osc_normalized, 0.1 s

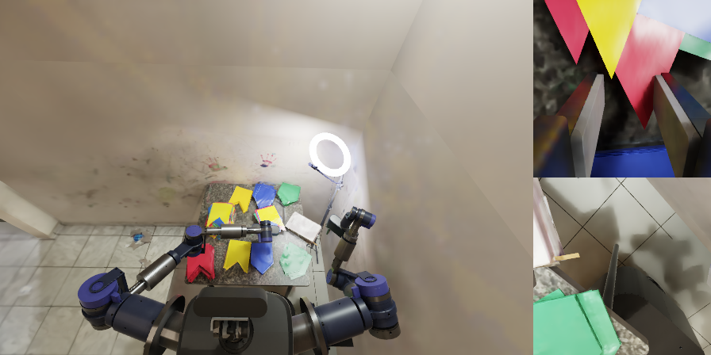R 418 -477 178, 2 0 -100, -71 -70 -1, 90. L 497 -83 50, 25 -3 -97, -8 -100 1, 25. Camera -96 -66 1356, 63 -1 -78, 1 -100 2

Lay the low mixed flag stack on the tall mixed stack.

[0.000, 0.000, 0.000, 0.000, 0.000, 0.000, -0.99, -0.001, 0.053, 0.068, -0.002, 0.001, -0.023, 1.00]
